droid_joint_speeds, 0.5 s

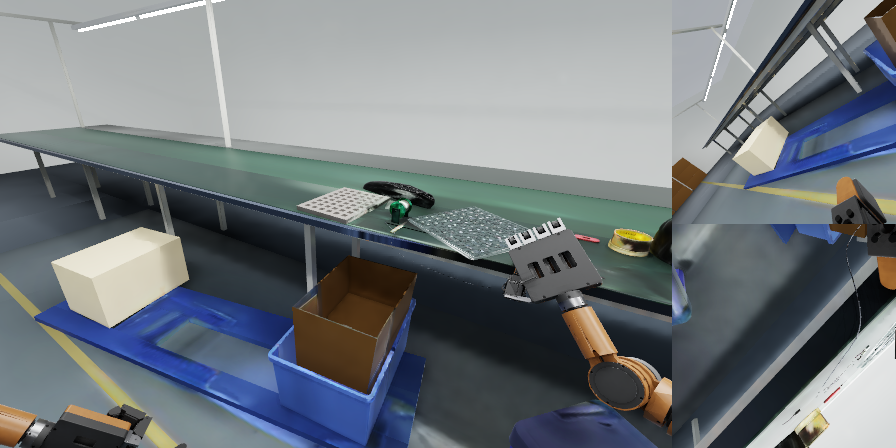R joints 117 -68 71 69 -122 -43 -74, 785 -459 11, 69 -35 -63, -53 35 -77, 20, tips -94 -81 142, -85 -99 142, -60 -113 140, -37 -90 43, -19 -109 34. L joints -75 -78 -152 93 -77 -116 -2, 570 502 -292, 88 28 -38, 27 -96 -7, 151, tips -94 46 167, -183 208 115, -159 232 111, -37 90 42, -18 109 35. Torso joints 179. Base. Camera 82 1 420, 92 1 -40, 1 -100 -1

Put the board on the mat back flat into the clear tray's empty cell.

[0.02, -0.12, 0.19, 0.20, 0.40, 0.35, -0.39, 0.87, 0.000, 0.000, 0.000, 0.000, 0.000, 0.000, 0.000, 0.000, 0.000, 0.000, 0.000, 0.000, 0.000, 0.000, 0.000, 0.00, 0.00, 0.00, 0.00, 0.00, 0.00, 0.00, 0.00, 0.000, 0.000, 0.000, 0.000, 0.000, 0.000, 0.000, 0.000, 0.000, 0.000, 0.000, 0.000, 0.000, 0.000, 0.000, 0.000, 0.000, 0.000, 0.000]
